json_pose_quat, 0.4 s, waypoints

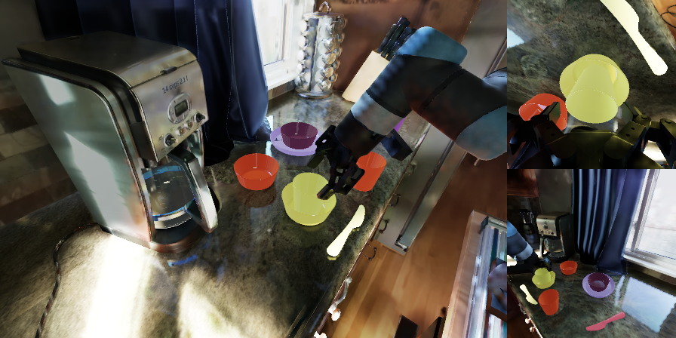R 422 128 98, 38 23 -90, -70 70 -12, 85. Camera 251 516 429, 54 -59 -60, -74 -67 -1
{"arm": {"position": [0.422, 0.128, 0.098], "rotation": [0.225, -0.384, 0.895, 0.032], "gripper": 0.085}}

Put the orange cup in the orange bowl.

{"arm": {"position": [0.387, -0.005, 0.113], "rotation": [0.067, -0.288, 0.954, -0.039]}}
